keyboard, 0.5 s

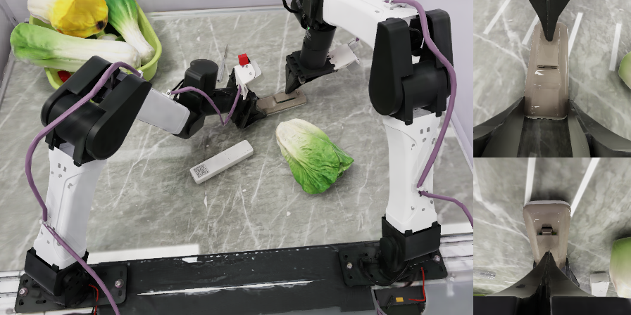R 138 665 560, 0 100 0, 32 0 -95, 0. L 57 692 532, 88 29 37, 39 0 -92, 49. Camera 715, 0 87 49, 100 0 0

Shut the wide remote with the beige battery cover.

R> d5 f24 s3 k3 l2 L> x15
